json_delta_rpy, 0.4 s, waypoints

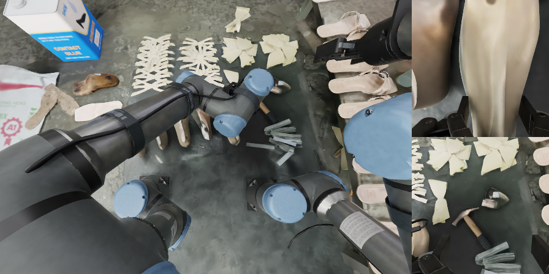R 379 -317 410, 46 -2 -89, -4 -100 0, 88. L 312 -93 87, -4 13 -99, 29 -95 -14, 57. Camera 88 -3 751, 23 2 -97, 2 -100 -2

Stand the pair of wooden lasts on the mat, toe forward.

{"left": {"position": {"x": -0.2, "y": 0.1, "z": -20.3}, "rotation": {"roll": 0.1, "pitch": 0.0, "yaw": 0.0}, "grip": 0.18}}
